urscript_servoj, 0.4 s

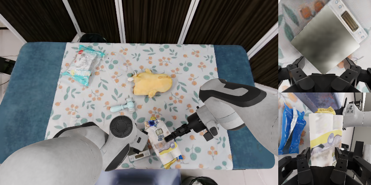R joints -16 16 7 -140 42 106 66, 330 -144 99, -43 73 -53, -27 45 85, 51. L joints -35 12 2 -158 -1 170 36, 325 44 14, 1 0 -100, -92 38 -1, 85. Camera 229 -11 842, 38 2 -92, 5 -100 0
servoj([-0.2786, 0.2771, 0.1277, -2.4499, 0.7282, 1.8577, 1.1446]) # right
rq_move(101) # right
servoj([-0.6070, 0.2036, 0.0308, -2.7576, -0.0124, 2.9712, 0.6227]) # left
rq_move(0) # left

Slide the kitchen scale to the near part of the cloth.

servoj([-0.2808, 0.2595, 0.1311, -2.4609, 0.7335, 1.8593, 1.1488]) # right
rq_move(220) # right
servoj([-0.5836, 0.0619, 0.0369, -2.7794, -0.0127, 2.8468, 0.6514]) # left
